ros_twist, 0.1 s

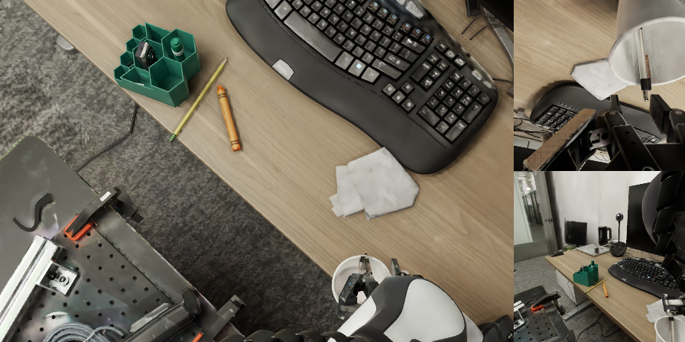R 554 -221 145, 43 42 -80, -71 70 -2, 35. Camera 408 -121 1052, 13 13 -98, 71 -70 0

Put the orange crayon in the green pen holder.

twist: {linear: {x: 0.002, y: 0.142, z: 0.040}, angular: {x: -0.02, y: -0.01, z: 0.08}}
gripper: {position: 0.035}
